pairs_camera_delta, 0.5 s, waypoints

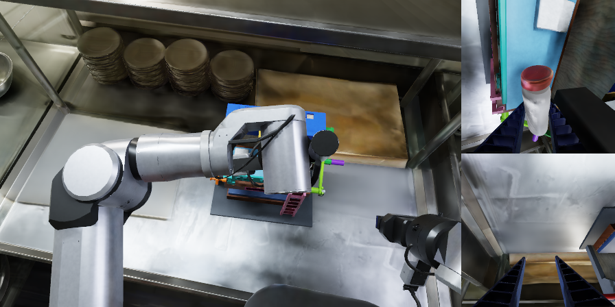R 369 155 743, 5 8 100, -99 -10 6, 46. L 131 22 725, 15 10 98, -7 -99 11, 33. Camera 851, 0 -51 -86

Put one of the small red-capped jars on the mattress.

R: position x=+0 y=+0 z=+0 rotation rx=+0.1 ry=+0.0 rz=+0.0 grip=-1 | L: position x=-2 y=+10 z=+11 rotation rx=-0.1 ry=+0.0 rz=-0.1 grip=-33
